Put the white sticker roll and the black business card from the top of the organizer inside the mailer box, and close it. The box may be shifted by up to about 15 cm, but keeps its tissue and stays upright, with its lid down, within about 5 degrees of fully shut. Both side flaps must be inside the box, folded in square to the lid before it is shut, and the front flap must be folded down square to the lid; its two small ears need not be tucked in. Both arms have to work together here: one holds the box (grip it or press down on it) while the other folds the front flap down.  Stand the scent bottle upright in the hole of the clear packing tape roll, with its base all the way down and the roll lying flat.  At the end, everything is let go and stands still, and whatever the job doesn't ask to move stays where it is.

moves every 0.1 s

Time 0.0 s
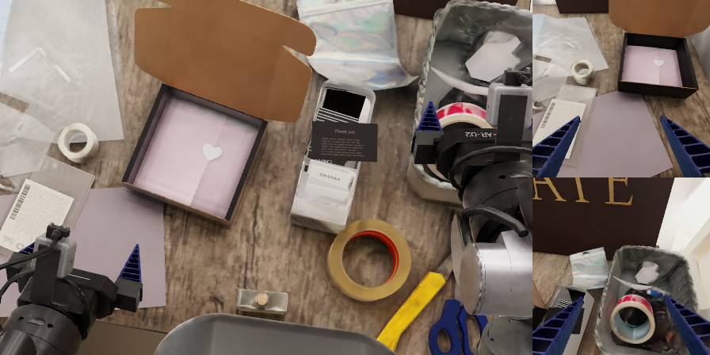C578 R559728320500559581600501500104e555723215 L443761283521560577597496476104e414697172

R486509498495489499488 L489502517494503503490
R472519496491479497489 L479505535488507505489
R471522496490475495483e540488515 L475499547489509506483
R469523495489473495488e543484520 L475501546488508507488
R474522496489472492487 L476504543489507506486
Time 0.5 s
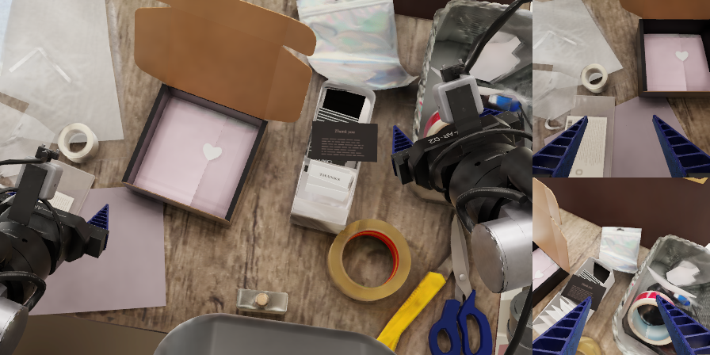C578 R547737318476570567593498535083e568719219 L434765298523576560594498466084e397707195

R477519497490472492493 L477506540492506505491
R483515498493476492493 L479512533495503503492
R487513498494479493500 L484516528
R487513497494478492500e517480526 L491511514
R488512498494478491500e517477528 L498504503
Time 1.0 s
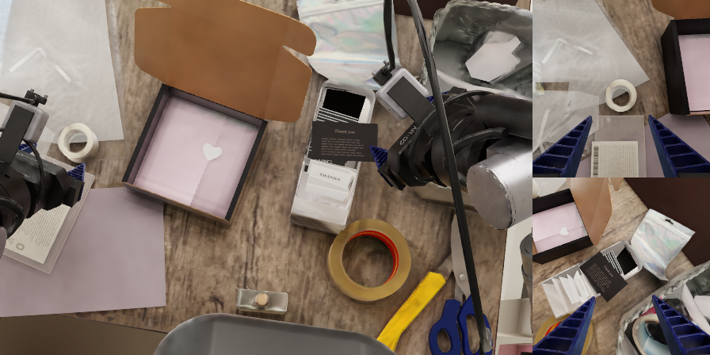C578 R536745317461583539564494577074e576710234 L426770313522582553592500462073e391709215

R489512498494477491500
R489512498494475491500
R490513498494475490494
R489512498494476490494e497475532
R488512498494475491495e495473533
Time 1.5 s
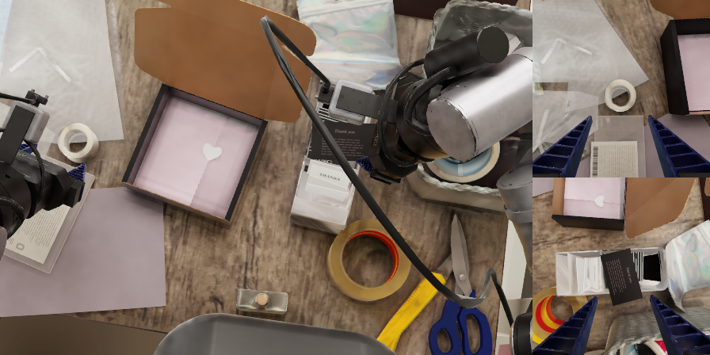C578 R528751315461591514527497596068e577700249 L426770313522582553592500462073e391709215

R494511500495475489500
R500500500500500500500
R500500500500500500500
R507508494499488496500
R498502501499495498500
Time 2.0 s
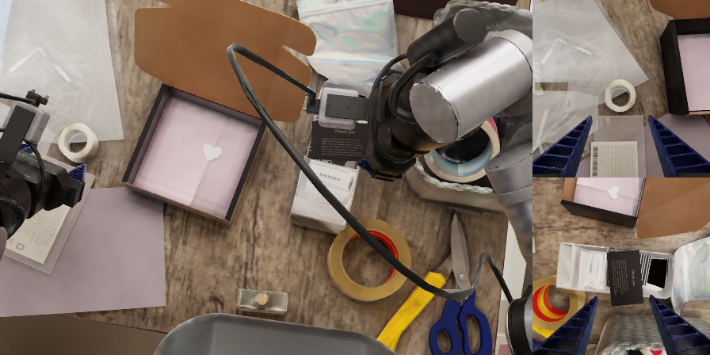C578 R528753315465594506511498599067e575698253 L426770313522582553592500462073e391709216

hold
hold
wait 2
R499505501499499497500 L502511507
R498509501499497494500 L505523515
R497511501499496493500 L506526516499499500495
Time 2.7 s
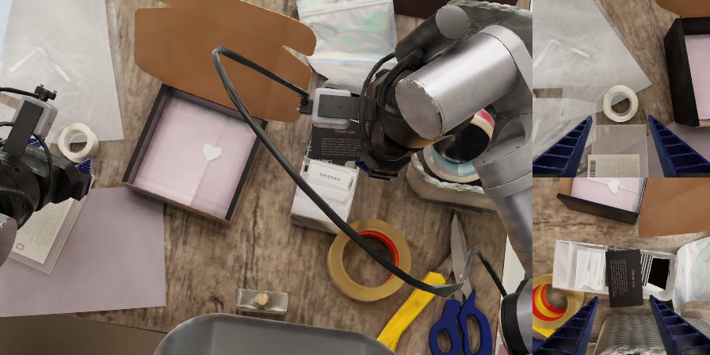C578 R528755315469595504509499600067e573697255 L427774316523582553592500461073e393711218

R498512502498497493500e498486513 L505523514499499501495
R498512502498497493500e499483514 L503517511500500501494
R502511503499497492500 L503514509500500500494
R500507501499499496500 L501508505500500500495
R499502500 L500503501
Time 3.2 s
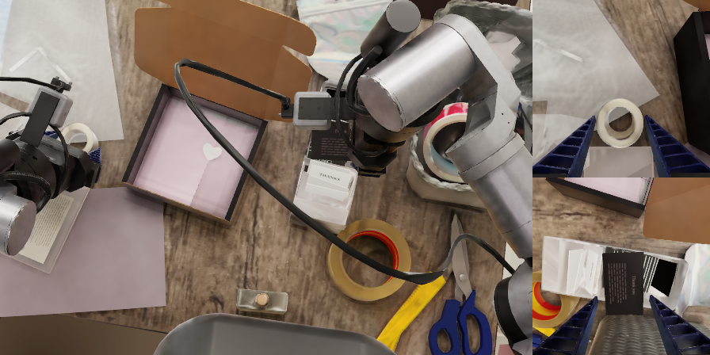C578 R526760316479598500505501600067e570692260 L429783321522582553592500462064e397714223

hold
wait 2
R500504500501499500495
R499509500502499500495
R499512499501500500495
R499512499e502497501
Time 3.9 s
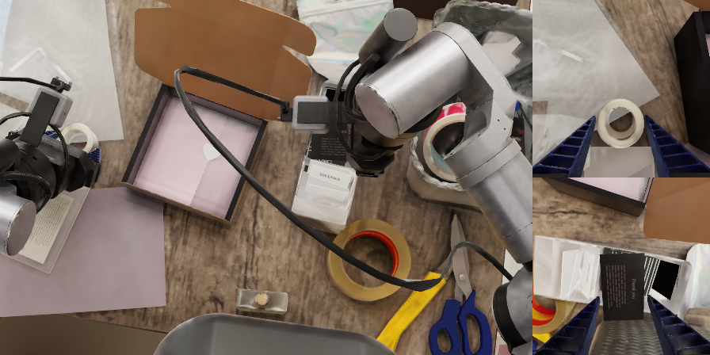C578 R526763316479598502505499600062e570694259 L429783321522582553592500462064e397714223

R500507499499500500494e503495503 L500500500500500500495
R504502500500500499494 L500500500500500500495
R501500501500500500494 L500500500500500500494
R501500500500500500494 L500500500500500500494
R500500500500500500494 L500500500500500500494
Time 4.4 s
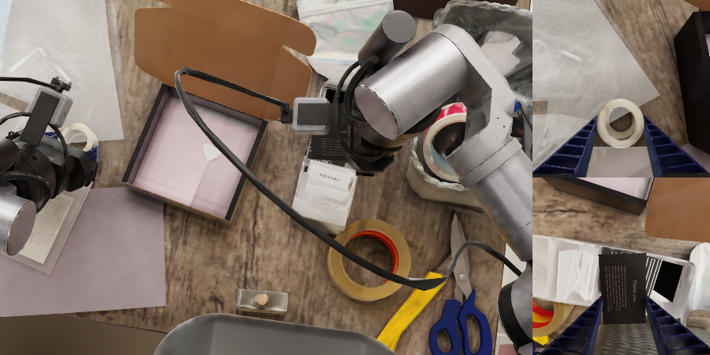C578 R526765316479598501505500600053e571692260 L429783321522582553592500462056e397714223

R500500500500500500494 L500500500500500500494
R500500500500500500495 L500500500500500500494
R500500500500500500495 L500500500500500500494
R500500500500500500507 L500500500500500500494
L500500500500500500494
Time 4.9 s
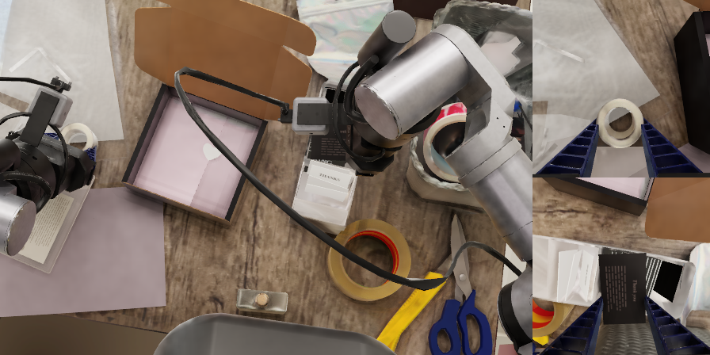C578 R526765316479598501505500600053e571692260 L429783321522582553592500462049e397714223

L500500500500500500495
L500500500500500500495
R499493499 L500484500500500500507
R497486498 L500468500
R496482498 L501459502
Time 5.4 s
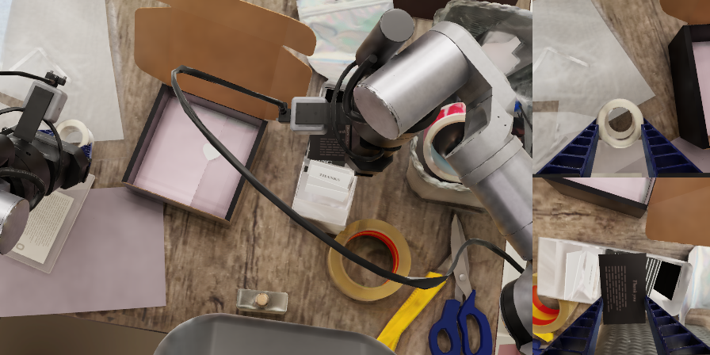C578 R525761315479598501505500600053e571691260 L429775321522582553592500462049e395712224

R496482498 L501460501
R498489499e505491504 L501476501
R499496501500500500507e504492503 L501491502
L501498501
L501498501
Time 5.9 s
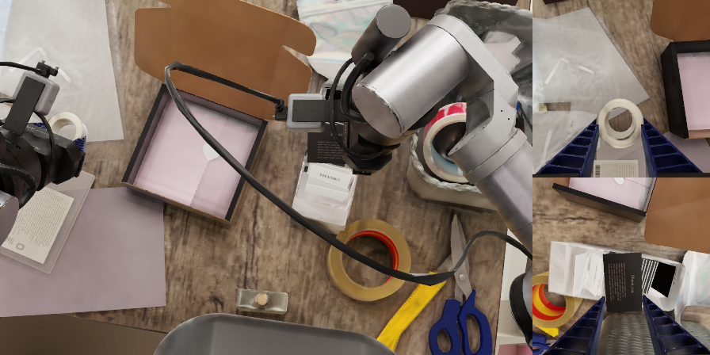C578 R524758315479598501505500600049e573689261 L429767321522582553592500462049e393711224

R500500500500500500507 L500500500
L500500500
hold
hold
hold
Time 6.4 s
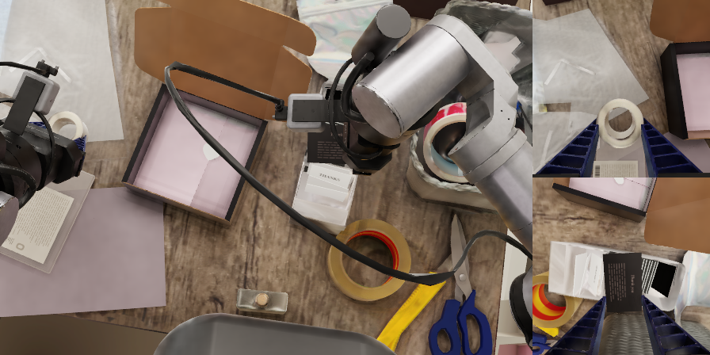C578 R524758315479598501505500600046e573689261 L429767321522582553592500462049e393711224

R497500498500512500514
R494499496500523500508
R491499493500525500513
R491499494500525500509
R492499494500525500515
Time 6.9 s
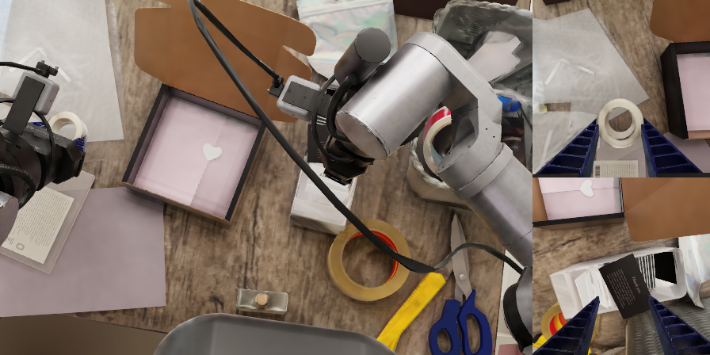C578 R522758313482598509546500589066e572692259 L429767321522582553592500462049e393711224

R493499495500525500511e499502499
R494499496501524501514e501501499
R496499499502524501510
R498500500504525502512
R498500500505525502508
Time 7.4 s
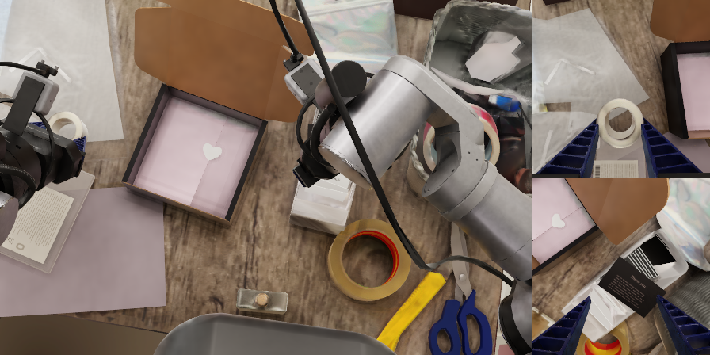C578 R520757313488597521582498557086e572695257 L429767321522582553592500462049e393711224

R499500502506524503510
R500500504507524503507e504505494
R502500506508524504508e505505493
R504500507509523503505
R504501506509524504507
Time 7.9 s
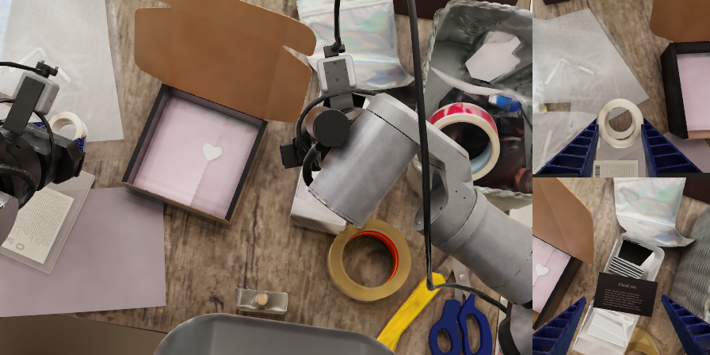C578 R522757317497592540599498513099e572699253 L429767321522582553592500462049e393711224

R503501506509524504506
R502501502505513502500
R499501498
hold
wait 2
R500507503
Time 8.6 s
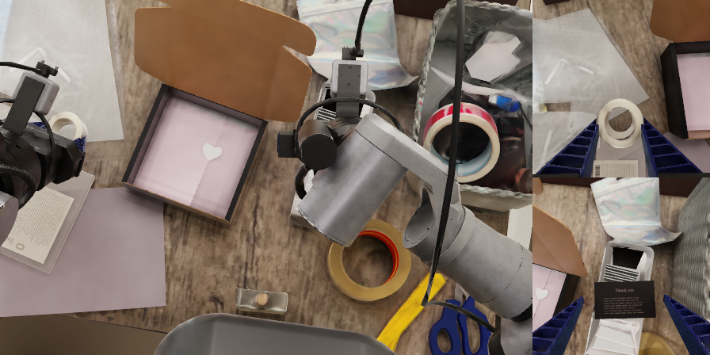C578 R522757318502589546600500496102e571703251 L429767321522582553592500462049e393711224

R500514505
R501517504
R501515503
R501513502
R501512501
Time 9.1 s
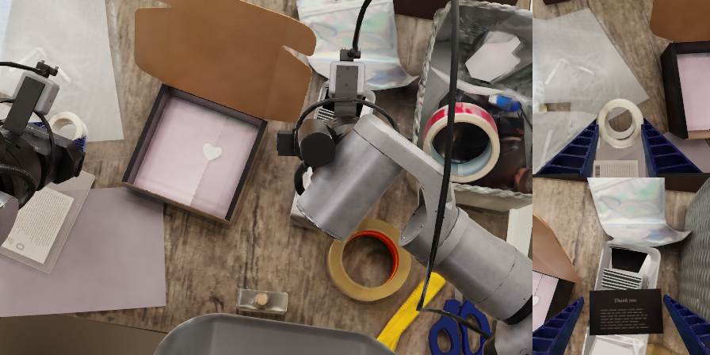C578 R522765320501589546600500496102e570704250 L429767321522582553592500462049e393711224

R500507500499500499495
R500503500499500499495
R500500500500500500495
R501500500500500500495
R501500500500500500495
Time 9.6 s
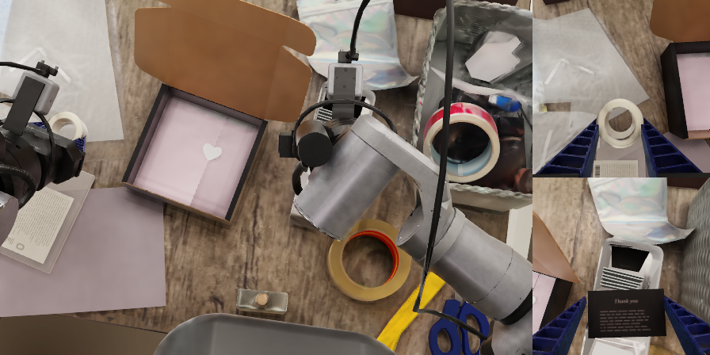C578 R522766320502589545600500496096e569704250 L429767321522582553592500462049e393711224

R501500501500500500495
R501500501500500500495
R500500501500500500495
R500500500500500500495
R500500500500500500495
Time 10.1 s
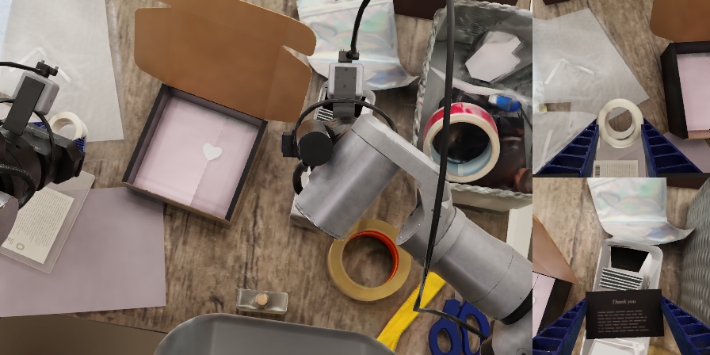C578 R522766320502589545600500496089e569704250 L429767321522582553592500462049e393711224

R500500500500500500495
R500500500500500500495
R500500500500500500508
hold
hold
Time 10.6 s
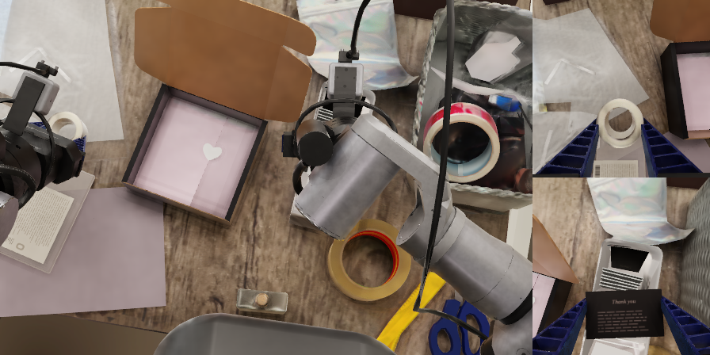C578 R522766320502589545600500496089e569704250 L429767321522582553592500462049e393711224

hold
R497489496
R495478493
R484479494501494500500
R477486494501489500500
R465496493500482500500
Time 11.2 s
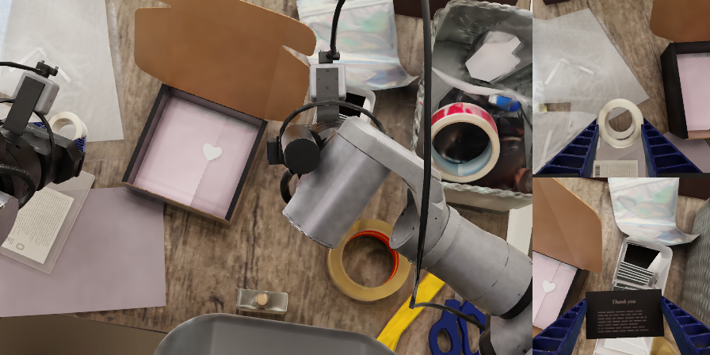C578 R517759317499589545600499504089e568703252 L429767321522582553592500462049e393711224

R457501495500478500500
R455504495500477500500
R457505495500478500500
R457505495500478500500
R457505495500477500500
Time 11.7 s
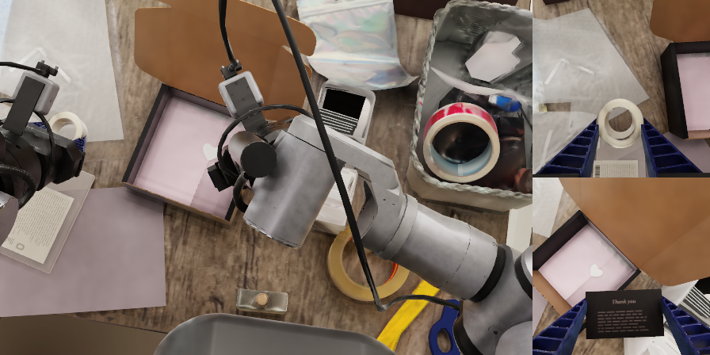C578 R494760315480589541589500545089e561701257 L429767321522582553592500462049e393711224

R460507496500479500500
R463509497499482500500
R471517500499487499500
R477523504500491499500
R486530504500495499500
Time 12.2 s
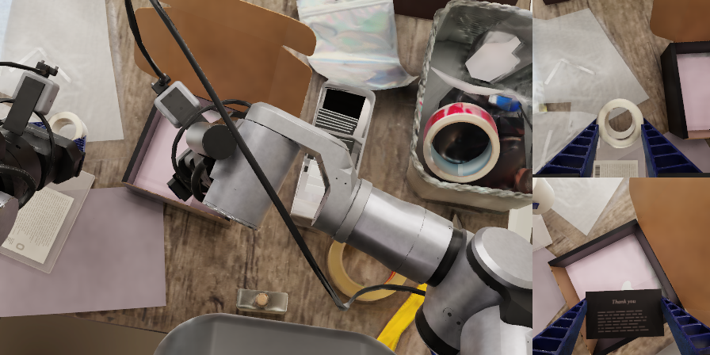C578 R475768316468589533571500570089e550700261 L429767321522582553592500462049e393711224

R492532506
R498528503e492500500
R501521500e496498502
R501517501
R501517500
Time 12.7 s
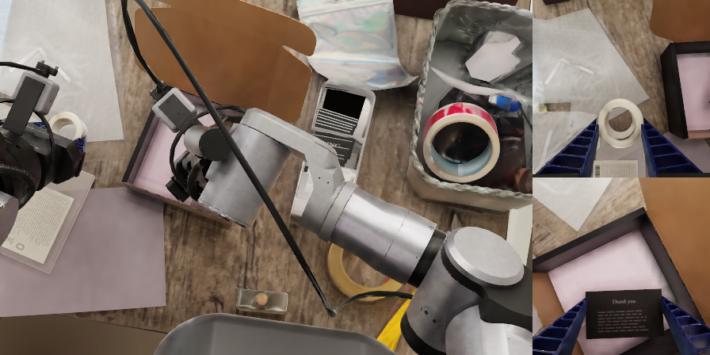C578 R473780318468589532571500571089e546700260 L429767321522582553592500462049e393711224

R500511499500500500514
R501505499500500500509
hold
hold
hold
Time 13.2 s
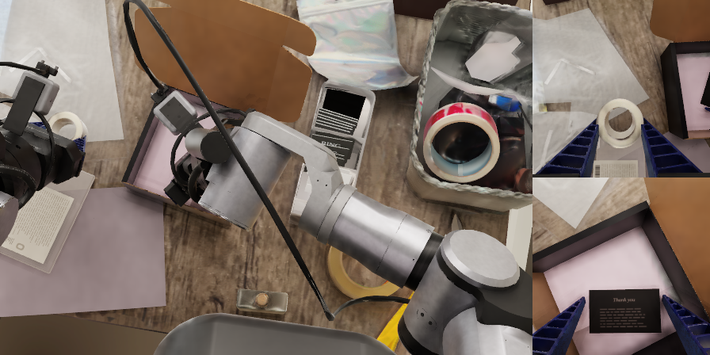C578 R473782317468589532571500571099e546701260 L429767321522582553592500462049e393711224

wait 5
R502479499
R503459498500501501500
R500457504508503509495
R499469507515505515495
R500483504516506516495
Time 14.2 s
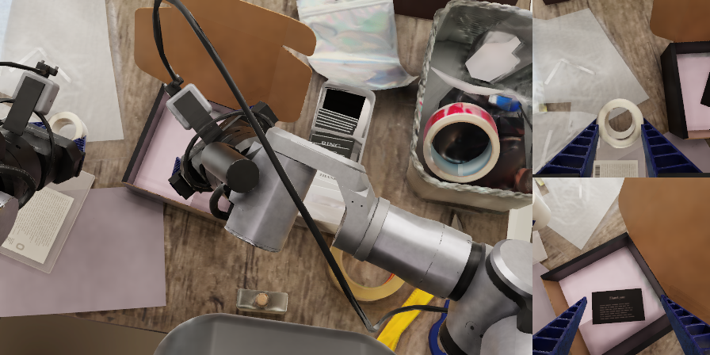C578 R475768319462581544575499567095e556702258 L429767321522582553592500462049e393711224

R497487504516506517495
R501491503517507518495
R504492505518508519495
R510492503516509516495
R515492502515510513495
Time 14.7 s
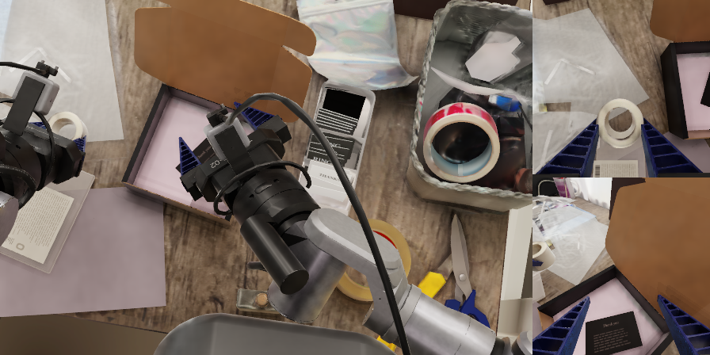C578 R477761323450547573583500556087e564715235 L429767321522582553592500462049e393711224

R525487499515512510495 L518497505500502500500
R537486497514515507495 L536493510500505500500
R548481494512516502495 L547490513500506499500
R555479491509517499495 L545492513500505500500
R558476491509518498495 L545497511501504500500
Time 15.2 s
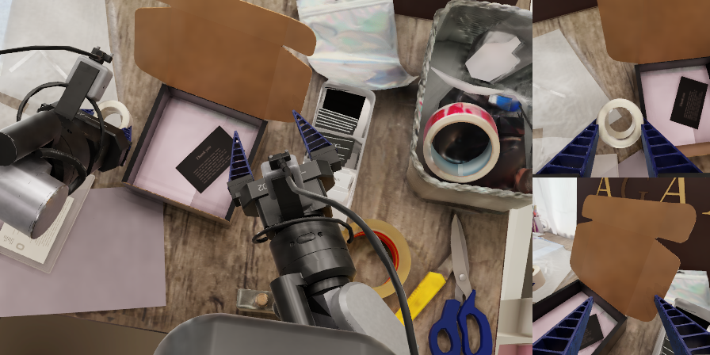C578 R499750320472520594595492530078e556722201 L448764325525582551589500455049e401715234

R558476490509518497500e489495454 L544500509501503500500
R559478489507517497500e496492464 L544504506
R558478489506517498500 L543506506
R560479490501518501495 L540510504
R560481491497517503495e517493489 L536512503
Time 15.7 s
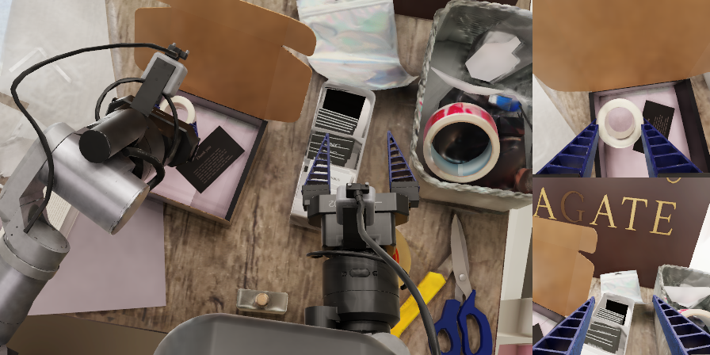C578 R529740313503514599599488498074e552719184 L469768326526582551589500454049e413719240

R560479492493517505500e527495499 L523517502
R558479492490516508500 L511521501
R558477492488516510500 L502521500
R560478492487517511500 L501520499e497499501
R559477493487517511500 L499516500e495498502
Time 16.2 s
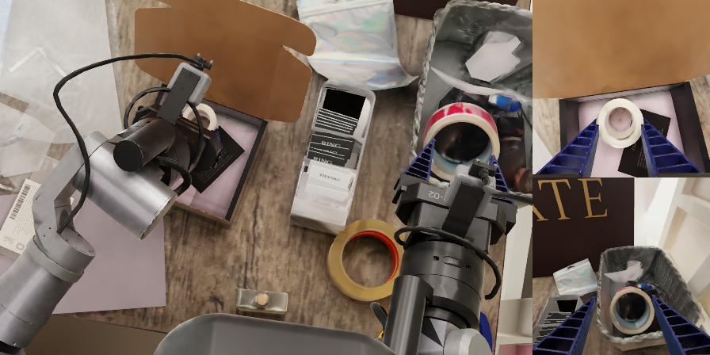C578 R560733307528539588595501469072e563718187 L474777326527582551589500454049e417720241

R560478493487517511500 L499512500
R536483497494510506500 L500505500500501500516
R512489502500503501500 L500502500500501500516
L499501501500500500510
R501498501
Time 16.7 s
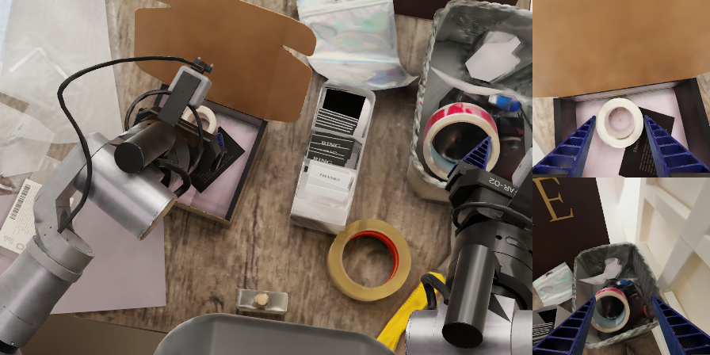C578 R572728305534549580591505458072e566719196 L474779326527582551588500453063e417720241

hold
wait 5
L498479496
L497458492
L501454483503505498500
L505462473504509496500
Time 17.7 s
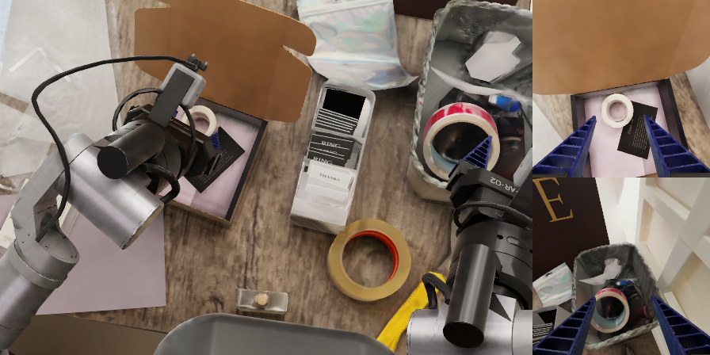C578 R572728305534549580591505458072e566719196 L474765321531581551586499449063e411718238

L508475456505514495500
L513481446508519493500
L515486438508521492500
L514486438508521491500
L514486439507521491500
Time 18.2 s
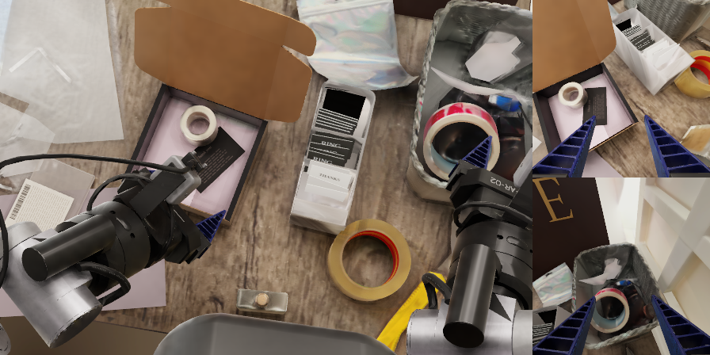C578 R572728305534549580591505458072e566719196 L479755297556568546565497424063e394712219

L514487439507520492500
L515489442507518493496e473466473
L516492444505517493500
L518498448504514492494
L520503452503512493500
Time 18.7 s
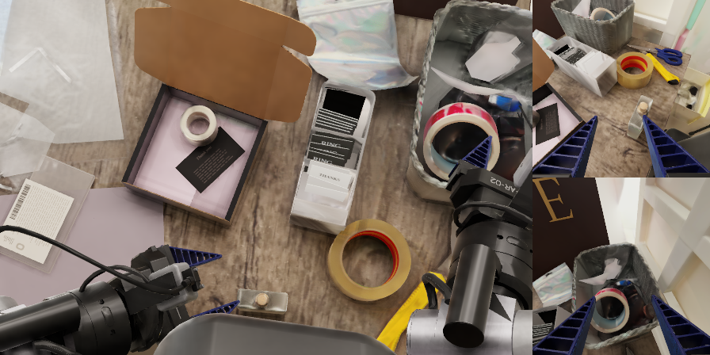C578 R572728305534549580591505458072e566719196 L487750268579553532537501407059e380695209

L512505471500506496500
L503503490
hold
hold
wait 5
L507510501500501500490
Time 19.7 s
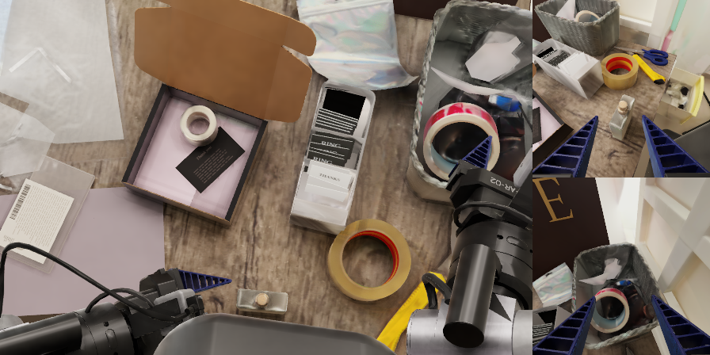C578 R572728305534549580591505458072e566719196 L490752261582550527532499405055e380695208

L513520503500501500490
L515520505501500500490
L515518505501500501494
L514513505
L513509505
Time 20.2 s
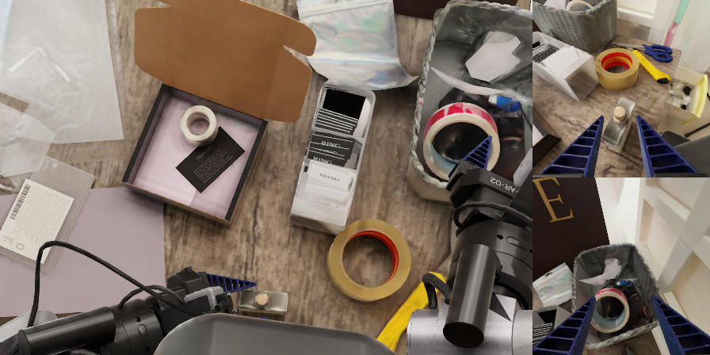C578 R572728305534549580591505458072e566719196 L497761262582551527532500405044e386703209

L507504504500500500460
L503501502500500500460
L501500501501500500471
L500499501501500500483
L500499501500500500483
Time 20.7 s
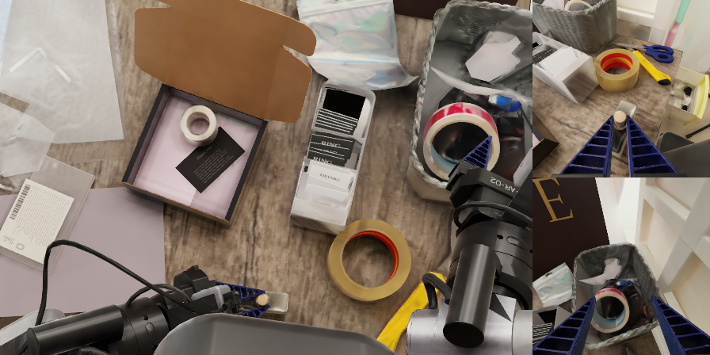C578 R572728305534549580591505458072e566719196 L498761263582550527532500405018e388705209

L500500501500500500483
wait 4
L501484501
L503468501
L506459503
L508461503
L517472508501503499490
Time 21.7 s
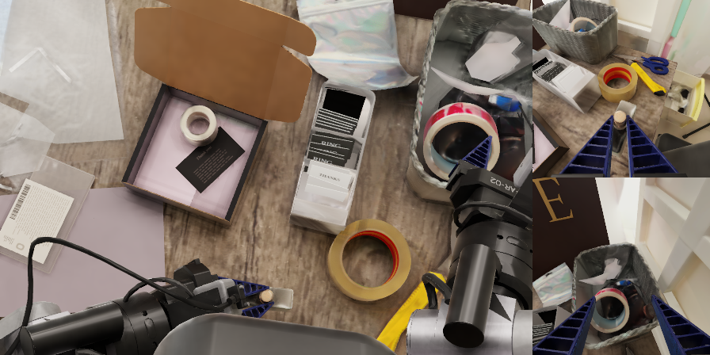C578 R572728305534549580591505458072e566719196 L499749263581552527531500405018e389705208

L527482512501505499490
L535491516501507499490
L540498516500508499490
L540501518500507499490
L541500517500507499490
